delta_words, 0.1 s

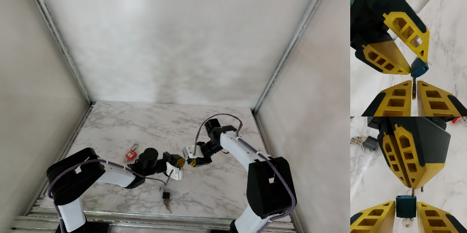R 89 704 365, -60 80 -5, -29 -16 94, 24. L 54 706 366, 90 27 36, 0 79 -61, 4. Camera 825, 2 74 67, 100 -2 0

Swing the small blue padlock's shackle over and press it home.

R up 3 away 4 tipaway 0 close 24 L left 1 near 1 tipnear 30 ccw 9 tipright 11 close 4
